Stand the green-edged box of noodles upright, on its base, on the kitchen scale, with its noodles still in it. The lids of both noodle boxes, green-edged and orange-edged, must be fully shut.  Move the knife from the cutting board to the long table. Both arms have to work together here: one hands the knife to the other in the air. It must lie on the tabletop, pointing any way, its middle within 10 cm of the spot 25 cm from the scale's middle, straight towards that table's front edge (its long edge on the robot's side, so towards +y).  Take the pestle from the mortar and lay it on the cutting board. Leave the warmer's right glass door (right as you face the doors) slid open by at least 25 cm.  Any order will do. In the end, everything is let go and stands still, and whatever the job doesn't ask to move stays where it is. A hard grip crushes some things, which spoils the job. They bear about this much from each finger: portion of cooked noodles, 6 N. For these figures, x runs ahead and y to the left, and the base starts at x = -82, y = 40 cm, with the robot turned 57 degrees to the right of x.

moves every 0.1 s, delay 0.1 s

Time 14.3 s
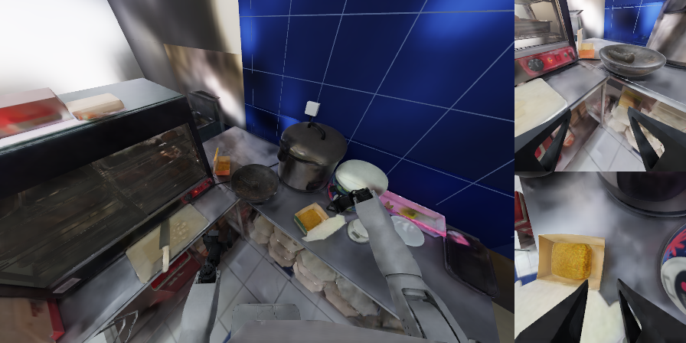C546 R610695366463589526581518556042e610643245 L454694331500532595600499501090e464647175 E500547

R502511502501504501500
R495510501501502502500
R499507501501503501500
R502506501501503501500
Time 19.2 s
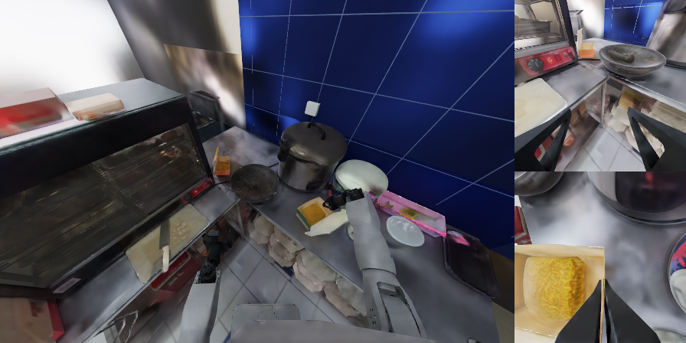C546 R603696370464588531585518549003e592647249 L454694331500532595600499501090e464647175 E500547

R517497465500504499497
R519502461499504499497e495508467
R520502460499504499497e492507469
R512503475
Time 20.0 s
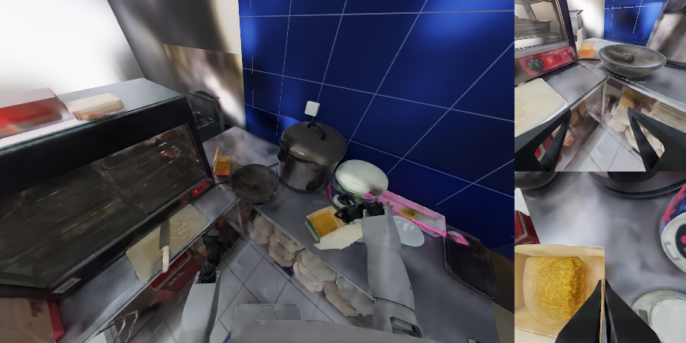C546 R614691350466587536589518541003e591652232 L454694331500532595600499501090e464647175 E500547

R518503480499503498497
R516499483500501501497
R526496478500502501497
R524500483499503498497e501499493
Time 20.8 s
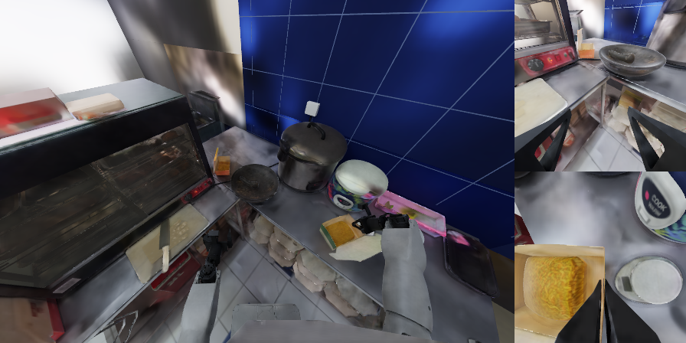C546 R632692338469587537592518534003e592652227 L454694331500532595600499501090e464647175 E500547

R531498503500502498497
R530500508
R535500511500501500497
R528497507
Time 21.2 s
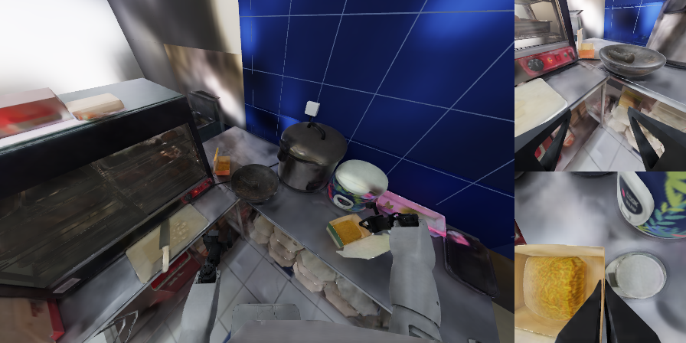C546 R643692340470587538593519532003e598650231 L454694331500532595600499501090e464647175 E500547

R529497507500502498497
R530500509
R536502511499502500497
R529498507
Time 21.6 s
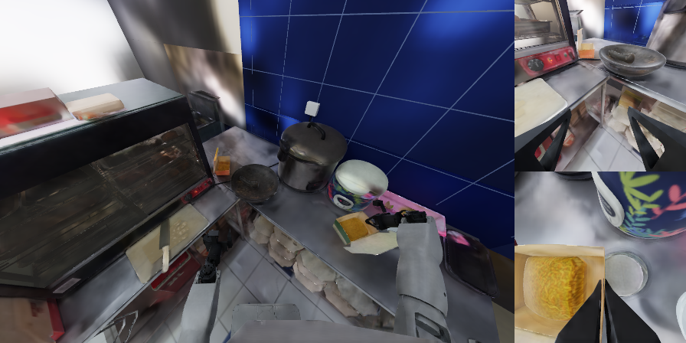C546 R654692343470588538594519530003e604648237 L454694331500532595600499501090e464647175 E500547

R531495508
R531498510500501499497
R537501511
R529497507
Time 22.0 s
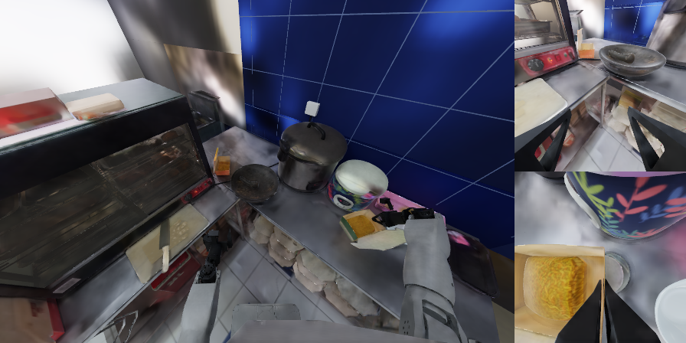C546 R665693347472588539594518528003e610644243 L454694331500532595600499501090e464647175 E500547

R530497508500502499497
R532501509
R533503509500502499497
R526508506
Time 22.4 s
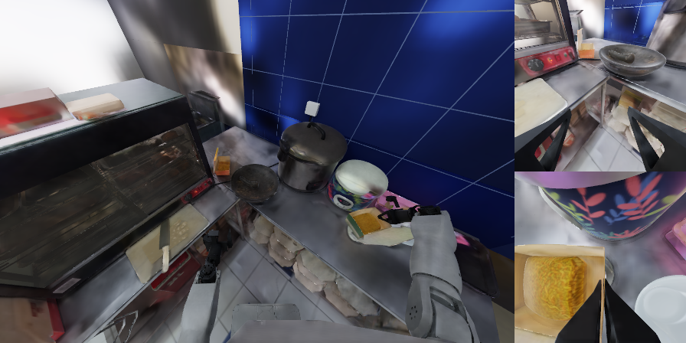C546 R676694350473588539595518526003e616639250 L454694331500532595600499501090e464647175 E500547

R517515505
R507523501
R501525498
R500517498
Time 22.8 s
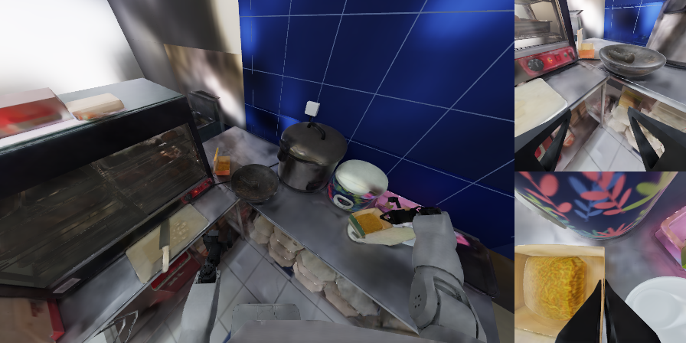C546 R681700352474588540595517525003e619635255 L454694331500532595600499501090e464647175 E500547

R501511499
R502503500500500500521
R503500500500500500521
R504500499499500499517
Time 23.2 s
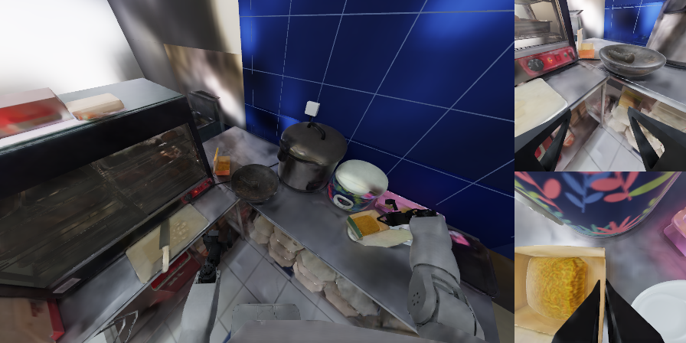C546 R680703353472587541595519525013e619635257 L454694331500532595600499501090e464647175 E500547

R505505495498500497500
R504507494498500497500
R503508493498500498500
R502505495
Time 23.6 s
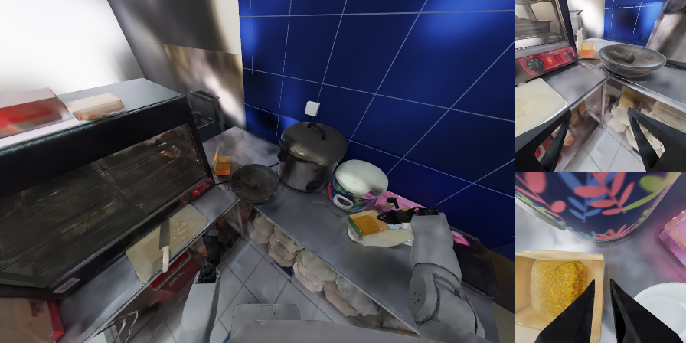C546 R681701354472587542595518525023e619634257 L454694331500532595600499501090e464647175 E500547

R505491492
R508478487
R514461480
R520452476
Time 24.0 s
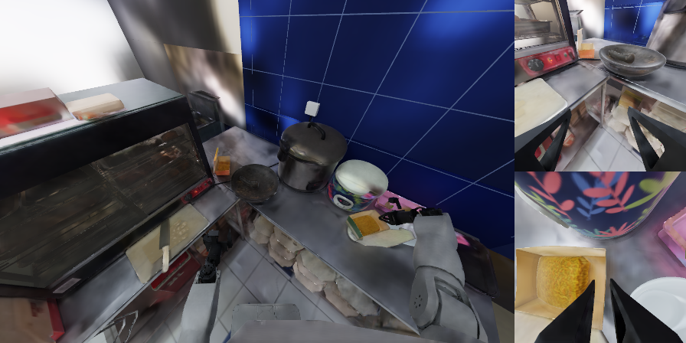C546 R682697351471587541595519526023e620635254 L454694331500532595600499501090e464647175 E500547

R520456478e520499470
R516464481e520496473
R509481488
R505494494
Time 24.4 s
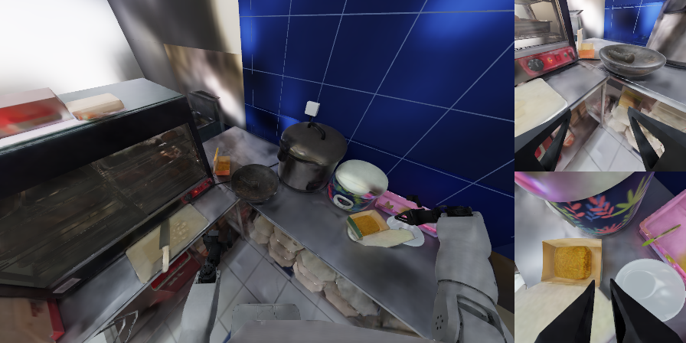C546 R689681343473587541595517525023e626635245 L454694331500532595600499501090e464647175 E500547

R499502499
R497502500
hold
hold
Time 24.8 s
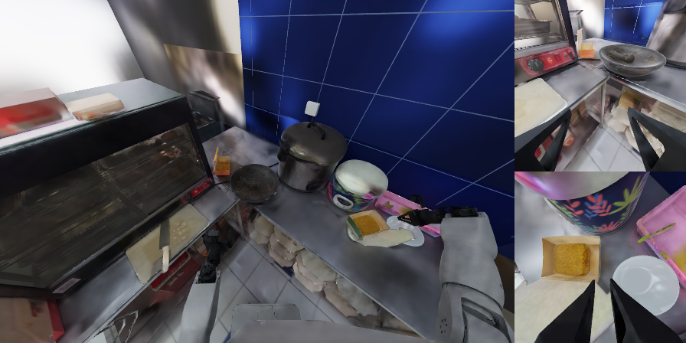C546 R689680343474588541595517525023e627636243 L454694331500532595600499501090e464647175 E500547

hold
R494491490503501498494 L493500497498499499500
R488482480505501496494 L486500495495498499500
R482480472507500495487 L483500494494497499500
R481484469506500495491 L483498495496497499500
R480484470506501495500e481515456 L486500494496498499500
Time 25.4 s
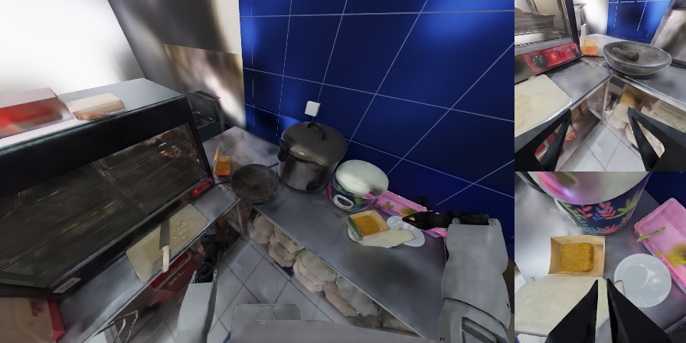C546 R686673336479585548596509525010e622640234 L450693330498537593600498503090e463647175 E500547

R486489481504501497500e490507470 L491500495497499500500e491497497
R489492477503500498500 L488499495496498500500e490497497
R490490471504501497500 L482499494495497500500
R486485468505500496500 L480499493494497499500
